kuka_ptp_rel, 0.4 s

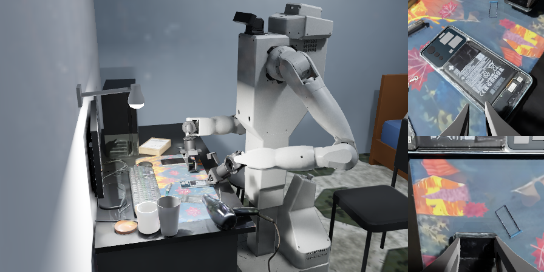R joints 4 -14 23 111 70 -40 96, 389 -54 33, 0 25 -97, 98 -18 -4, 35. L joints -23 38 -18 -120 -4 28 33, 362 121 38, 43 -59 -68, -86 -49 -12, 16. Camera 950 1706 879, -31 -89 -34, -94 33 0

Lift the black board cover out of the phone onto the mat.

R: PTP_REL {A1 0.65, A2 0.14, A3 -0.12, A4 -0.69, A5 -0.54, A6 0.55, A7 -1.46}
R: GRIP(30.0)
L: PTP_REL {A1 4.12, A2 8.75, A3 -2.05, A4 1.33, A5 -1.32, A6 -6.20, A7 9.94}
L: GRIP(16.6)
